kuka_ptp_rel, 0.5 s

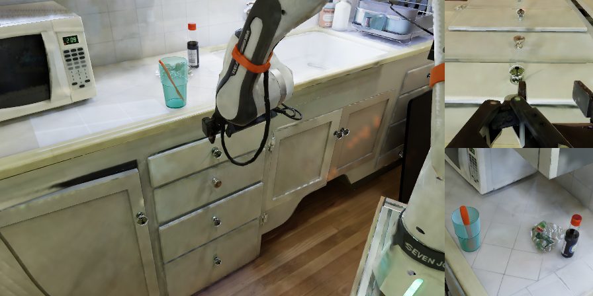R joints -8 19 -11 -141 1 183 7, 531 -191 -32, 32 -16 -93, 43 90 -1, 55. Camera 107 510 484, 42 -71 -56, -86 -51 0

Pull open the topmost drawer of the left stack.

PTP_REL {A1 0.09, A2 -0.01, A3 0.00, A4 -0.05, A5 0.42, A6 0.09, A7 -0.30}
GRIP(54.8)
